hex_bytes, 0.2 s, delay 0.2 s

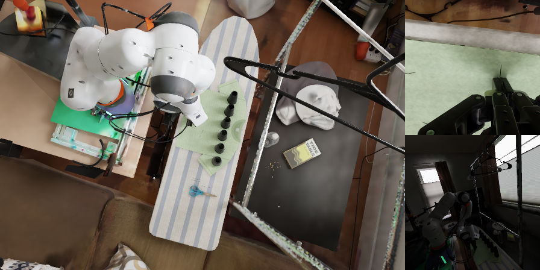R -51 1278 293, 0 100 0, 16 0 99, 1. Camera 1425, 0 99 16, 100 0 0

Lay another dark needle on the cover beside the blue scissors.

7D473A6E2800800800FEF
